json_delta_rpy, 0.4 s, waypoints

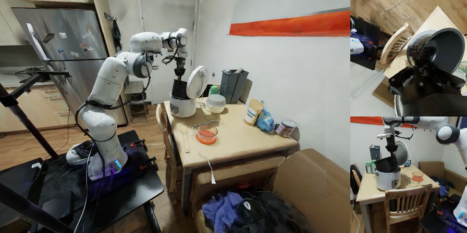R 639 235 361, -14 -5 -99, 93 33 -15, 8. Camera 65 -611 675, 44 70 -56, 85 -53 0

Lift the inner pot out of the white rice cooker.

{"arm": {"position": {"x": 0.0, "y": -1.0, "z": -2.4}, "rotation": {"roll": 0.1, "pitch": 0.4, "yaw": -0.3}, "grip": 0.00}}
